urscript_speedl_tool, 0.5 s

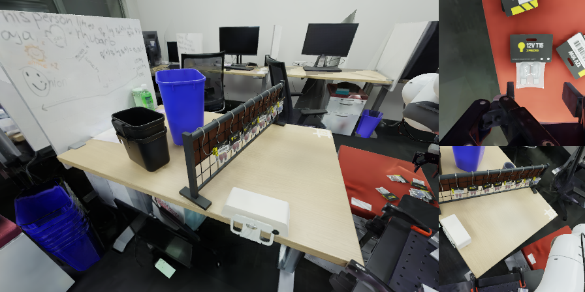R 988 581 642, 0 100 -1, -74 1 67, 58. Camera 460, -1 54 84, 100 1 0

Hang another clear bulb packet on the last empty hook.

speedl(in_tool([0.009, -0.009, 0.060, -0.01, 0.00, -0.02]), a=5)
rq_move(88)
